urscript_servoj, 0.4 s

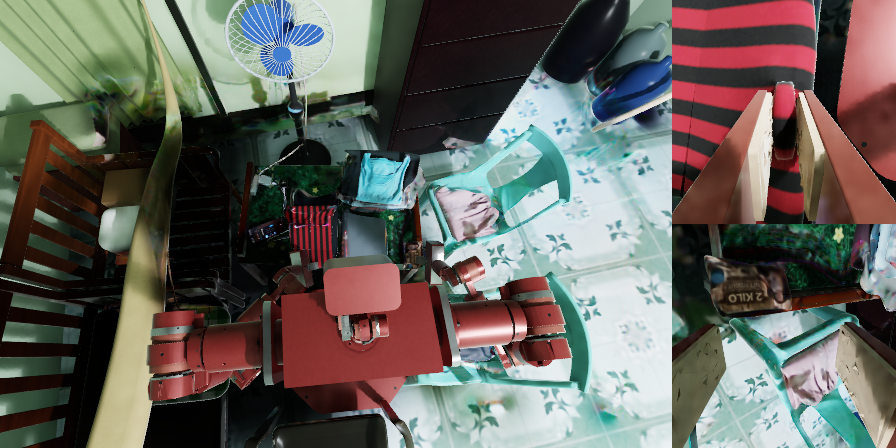R joints 88 -71 -104 -118 6 85 -64, 282 -317 212, 48 -4 -88, 87 -8 48, 51. L joints 85 95 -43 -77 0 58 39, 314 124 86, 31 -32 -90, -95 -11 -29, 9. Camera -35 42 1453, 36 -2 -93, -9 -100 -1
servoj([1.5428, -1.2430, -1.8179, -2.0587, 0.1079, 1.4800, -1.1186]) # right
rq_move(80) # right
servoj([1.4748, 1.6570, -0.7462, -1.3489, 0.0013, 1.0182, 0.6793]) # left
rq_move(224) # left

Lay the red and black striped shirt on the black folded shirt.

rq_move(82) # right
servoj([1.4540, 1.6487, -0.7305, -1.3427, -0.0079, 1.0192, 0.6512]) # left
rq_move(255) # left
